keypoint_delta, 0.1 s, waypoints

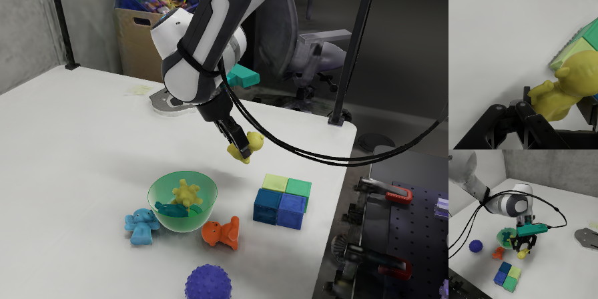R 40 520 715, 45 89 2, 39 -17 -91, 54. Camera 640, 0 59 81, 100 0 0

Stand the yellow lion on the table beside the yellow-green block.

R494525525559463486525479555
